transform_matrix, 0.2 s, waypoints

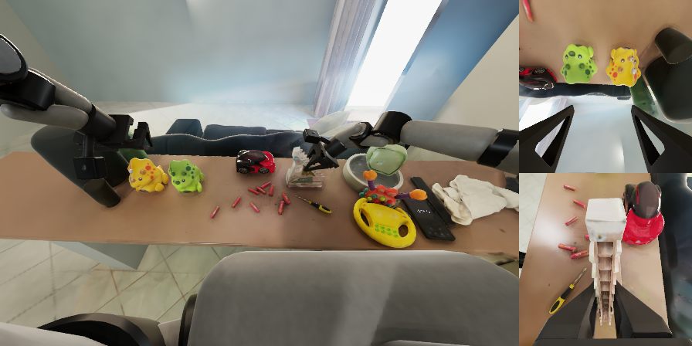R 469 -104 94, -1 63 -78, 100 0 -1, 18. L 408 387 228, 46 2 -89, -3 100 1, 90. Base. Camera 64 61 491, 69 -1 -73, 0 -100 0
right matrix: 0.002 1.000 -0.008 0.469 0.780 0.003 0.626 -0.104 0.626 -0.007 -0.780 0.094; gripper: 0.018
left matrix: -0.890 -0.029 0.456 0.408 -0.023 1.000 0.018 0.387 -0.456 0.005 -0.890 0.228; gripper: 0.090
base: 0.000 0.000 0.000

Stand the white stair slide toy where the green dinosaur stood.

right matrix: -0.003 1.000 -0.011 0.470 0.776 0.009 0.631 -0.104 0.631 -0.007 -0.776 0.091; gripper: 0.044
left matrix: -0.892 -0.027 0.451 0.408 -0.020 1.000 0.021 0.387 -0.452 0.010 -0.892 0.227
base: 0.000 0.000 -0.001
